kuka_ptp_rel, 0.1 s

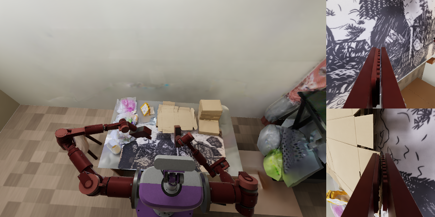R joints 137 -89 -131 -102 4 102 127, 481 -60 79, 62 5 -78, -78 -8 -62, 2. L joints -8 40 17 -118 -107 43 -52, 401 157 119, -4 -61 -79, -5 -79 61, 0. Camera -81 49 1286, 56 1 -83, 5 -100 2

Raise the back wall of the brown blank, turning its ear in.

R: PTP_REL {A1 0.18, A2 -0.13, A3 0.75, A4 -0.41, A5 2.19, A6 1.80, A7 -2.12}
R: GRIP(0.0)
L: PTP_REL {A1 0.11, A2 0.00, A3 -0.21, A4 0.02, A5 0.07, A6 0.09, A7 -0.03}
